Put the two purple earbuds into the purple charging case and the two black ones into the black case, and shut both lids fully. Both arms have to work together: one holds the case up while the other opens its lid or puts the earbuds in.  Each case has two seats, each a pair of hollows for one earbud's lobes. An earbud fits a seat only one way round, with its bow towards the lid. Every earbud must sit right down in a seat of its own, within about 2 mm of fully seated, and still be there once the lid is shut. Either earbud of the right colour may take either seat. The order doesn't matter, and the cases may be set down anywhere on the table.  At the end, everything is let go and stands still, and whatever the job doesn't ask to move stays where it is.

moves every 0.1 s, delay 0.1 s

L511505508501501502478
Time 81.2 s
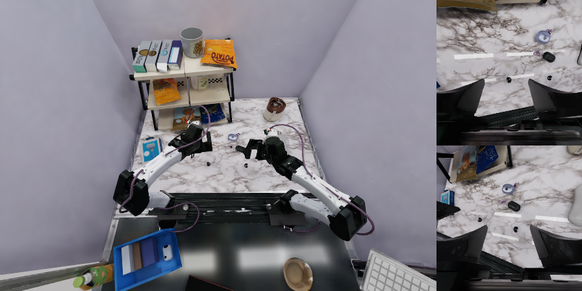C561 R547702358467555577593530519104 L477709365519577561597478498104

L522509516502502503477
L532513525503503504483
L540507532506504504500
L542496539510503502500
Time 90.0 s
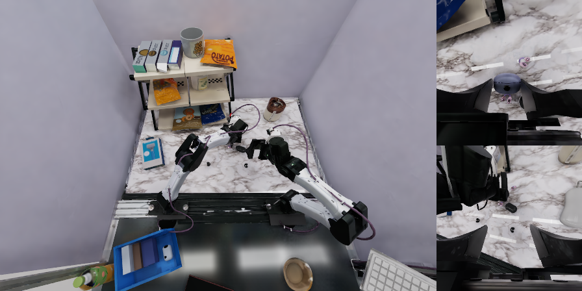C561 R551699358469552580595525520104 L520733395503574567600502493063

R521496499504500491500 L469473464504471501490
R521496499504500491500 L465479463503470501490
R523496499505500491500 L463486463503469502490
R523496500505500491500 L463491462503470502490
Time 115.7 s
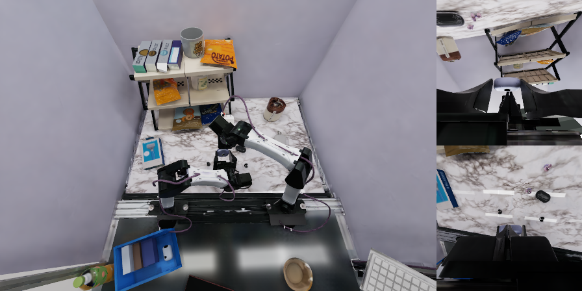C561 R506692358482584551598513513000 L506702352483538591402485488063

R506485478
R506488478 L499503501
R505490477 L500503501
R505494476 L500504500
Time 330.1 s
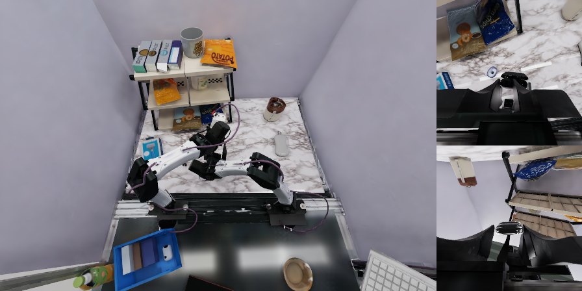C561 R500702369525520595403501525069 L497694373510560580598507482028

hold
L500500499499501500492
L500499499500501500492
L500499500500501500492
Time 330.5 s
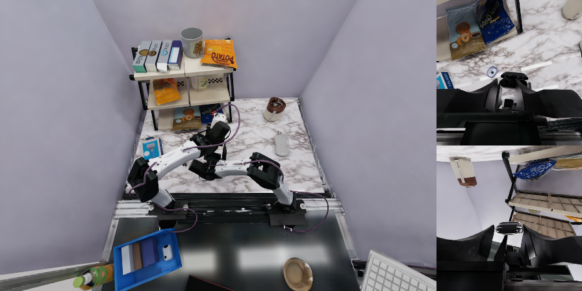C561 R500702369525520595403501525069 L497694373510560580598508482035

L500499499500501500495
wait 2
L501492502500501500506
L502484505
L501477502
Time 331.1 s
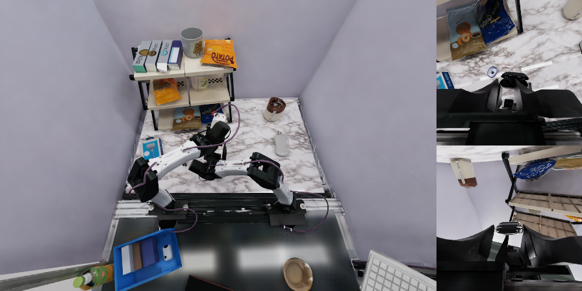C561 R500702369525520595403501525069 L497694373510560579598508482033

L501470499
L502469497
L500471497
L500477498
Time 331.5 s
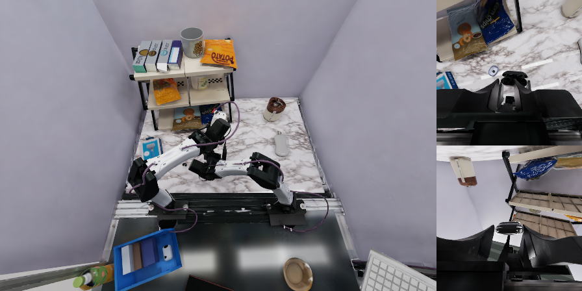C561 R500702369525519595403501525069 L496690372510563577598509480031

L501479499503499498500
L502479502504499497500
L503477503505499496500
L504477504505499496500
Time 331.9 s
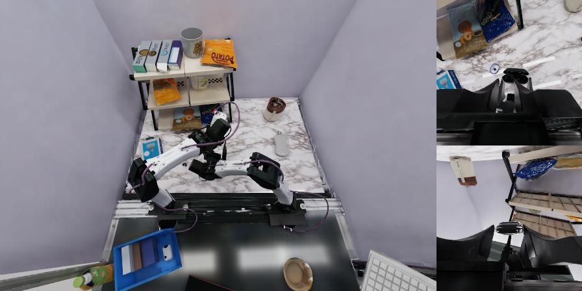C561 R500702369525519595403501525069 L496691371509564576597511480031

L504477504505499496500
L504479504505499496500
L501486503504499497500
L499493501502498499500
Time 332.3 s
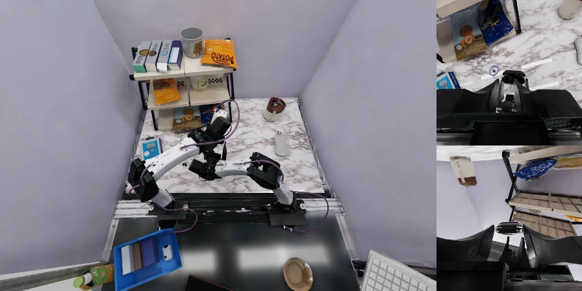C561 R500702369525519595403501525069 L497686372511562578597508479031

L498496502
L498498502
L498500502
L498501501
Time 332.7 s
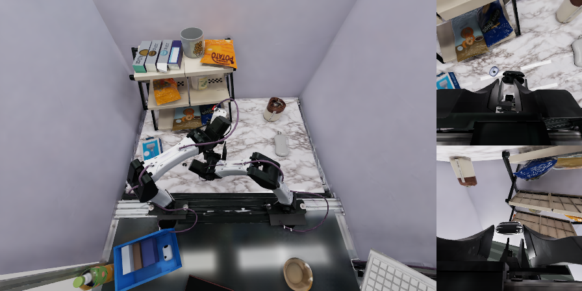C561 R500702369525519595403501525069 L497685372511561579598508480031

hold
hold
hold
hold
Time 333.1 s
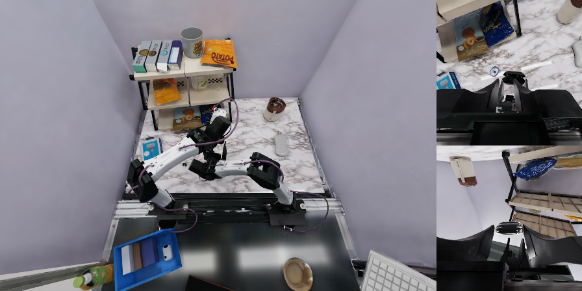C561 R500702369525519595403501525069 L497685372510560579598508481031

L489497499495500500516
L478492497491500500516
L464493496485501501512
L455497494481501501500
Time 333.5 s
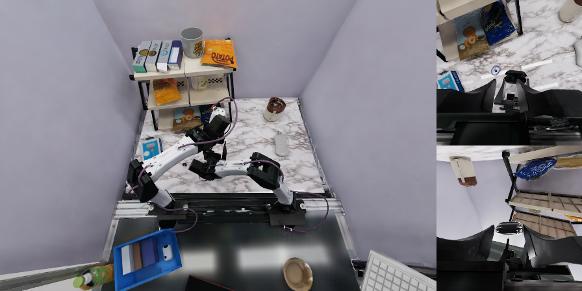C561 R500702369525519595403501525069 L493682373509564577598507483046

L463502491482503501500
L466512486479505502500
L467519484477506502500
L472520484478506501500
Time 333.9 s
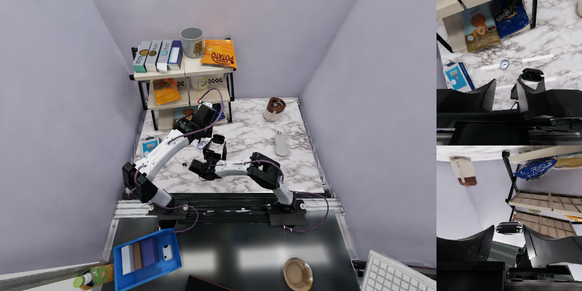C561 R500702369525519595403501525069 L480682373506575566599506485046

L471527485477505501500
L475534483476506501500
L480535484478506501500
L481543483476506502500
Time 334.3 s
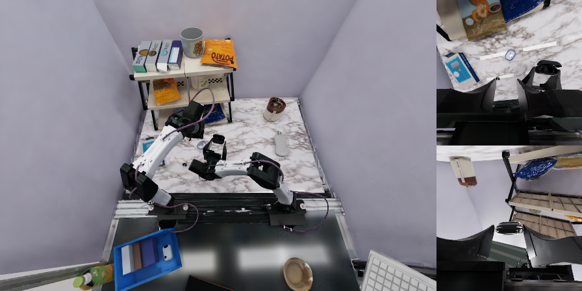C561 R500702369525519595403501525069 L469687371504585553599504486046

L482550481475506502500
L483552479475506502500
L483557477473505502500
L484556476473504502500
